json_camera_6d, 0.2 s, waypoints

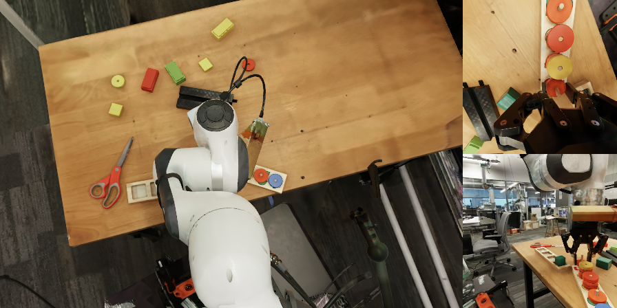R -38 15 1108, -1 25 97, -31 92 -24, 35. Camera 1118, 0 -26 -97
{"arm": {"position": [-0.038, 0.015, 1.108], "rotation": [0.951, 0.300, -0.070, -0.308, 0.920, -0.244], "gripper": 0.035}}

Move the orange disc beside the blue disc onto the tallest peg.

{"arm": {"position": [-0.036, 0.020, 1.119], "rotation": [0.948, 0.308, -0.083, -0.319, 0.916, -0.245], "gripper": 0.001}}
